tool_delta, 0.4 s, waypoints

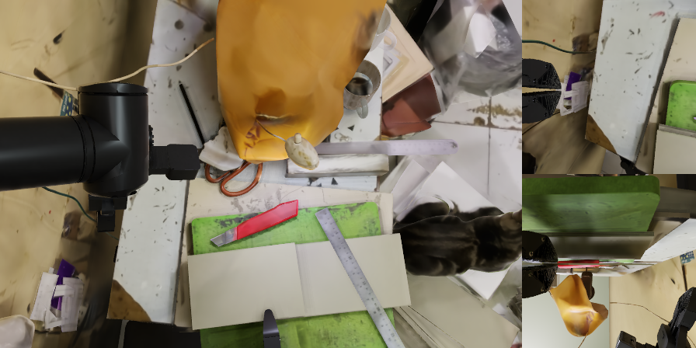R 13 938 -31, -12 18 98, -2 -98 17, 2. L -266 903 121, -26 90 -34, 20 -30 -93, 0. Camera 1001, 0 97 23, 100 0 0

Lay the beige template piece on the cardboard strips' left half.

R501493500500499500498 L500500500
